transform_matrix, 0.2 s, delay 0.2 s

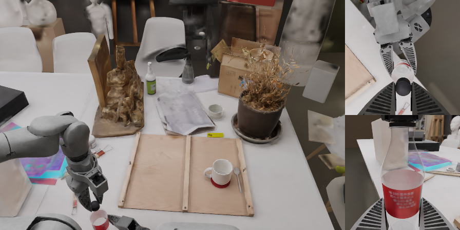R 351 313 98, 43 84 -34, 89 -45 1, 66. L 349 309 245, 0 0 -100, -76 65 0, 29. Camera -173 28 1082, 76 3 -65, 4 -100 0
right matrix: 0.149 0.891 0.428 0.351 0.306 -0.454 0.837 0.313 0.940 0.006 -0.340 0.098; gripper: 0.066
left matrix: -0.648 -0.762 -0.004 0.349 -0.762 0.648 0.001 0.309 0.002 0.004 -1.000 0.245; gripper: 0.029

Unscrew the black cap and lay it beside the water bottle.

right matrix: 0.149 0.890 0.430 0.352 0.305 -0.455 0.837 0.313 0.941 0.007 -0.339 0.098; gripper: 0.025
left matrix: -0.212 -0.977 0.000 0.349 -0.977 0.212 -0.007 0.307 0.007 -0.002 -1.000 0.248; gripper: 0.000
